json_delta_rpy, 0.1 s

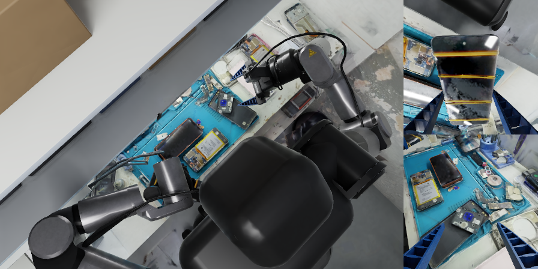R 279 -279 90, 35 66 -67, 88 -47 0, 87. L 202 93 88, 4 4 -100, -47 88 2, 76. Camera 152 15 1051, 11 -10 -99, -69 -72 0

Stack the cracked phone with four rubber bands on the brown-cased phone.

{"right": {"grip": 0.85}, "left": {"position": {"x": -3.7, "y": -6.2, "z": -0.2}, "rotation": {"roll": 0.3, "pitch": 0.0, "yaw": 0.2}, "grip": 0.62}}
